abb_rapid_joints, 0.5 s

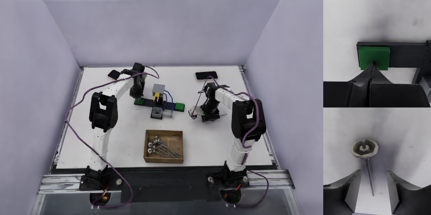R joints 8 110 74 -55 -4 -97, 344 -276 19, -3 7 -100, 96 26 -1, 46. L joints -20 133 114 -53 -2 -9, 467 145 42, 30 -6 -95, -18 -98 0, 0. Camera -158 15 926, 53 -1 -85, -2 -100 0
T_ROB_R: MoveAbsJ [8.4,110.1,74.1,-55.2,-4.2,-96.6], vmax, fine, tool0;
T_ROB_R: g_MoveTo 45.9;
T_ROB_L: MoveAbsJ [-19.7,133.2,114.2,-53.5,-2.1,-8.7], vmax, fine, tool0;
T_ROB_L: g_MoveTo 0.0;

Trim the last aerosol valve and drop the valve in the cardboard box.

T_ROB_R: MoveAbsJ [13.1,107.4,70.4,-54.2,-3.4,-93.6], vmax, fine, tool0;
T_ROB_L: MoveAbsJ [-19.7,136.4,113.2,-50.2,-2.3,-8.9], vmax, fine, tool0;
